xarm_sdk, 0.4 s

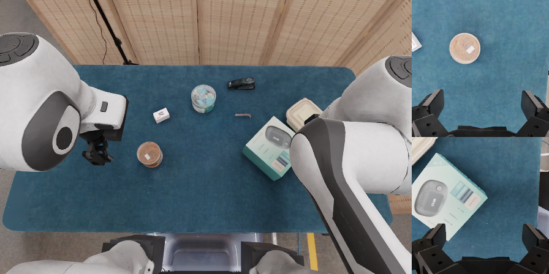R 321 -250 297, -3 -1 -100, -100 -1 3, 85. L 325 248 302, -2 -1 -100, -100 -1 2, 85. Camera 146 -2 849, 35 2 -94, 6 -100 1
right.set_servo_cartesian([321.1, -249.9, 297.0, 178.1, -0.5, -89.7])
right.set_gripper_position(849)
left.set_servo_cartesian([324.7, 247.6, 302.0, 178.7, -0.6, -89.3])
left.set_gripper_position(850)

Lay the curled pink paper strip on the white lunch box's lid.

right.set_servo_cartesian([366.6, -227.6, 273.9, 178.3, -0.5, -89.2])
right.set_gripper_position(780)
